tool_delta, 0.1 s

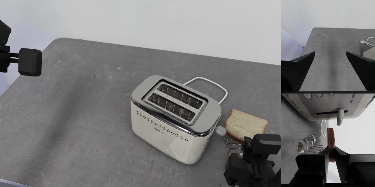R 301 529 315, 4 19 98, 4 -98 19, 7. L -316 348 451, 12 64 76, 99 1 -16, 86. Camera 630, 0 72 69, 100 0 0

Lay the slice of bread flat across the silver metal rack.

R502499500500501500522 L500500500500500500500
